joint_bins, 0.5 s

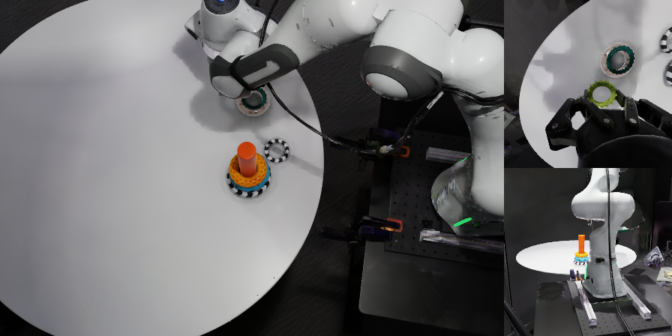R joints -20 37 -1 -111 5 150 -36, 585 -216 59, 3 1 -100, -20 98 0, 67. Camera 413 429 1489, 5 -29 -96, -99 -15 0

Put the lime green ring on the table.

126 147 130 149 125 125 117 75
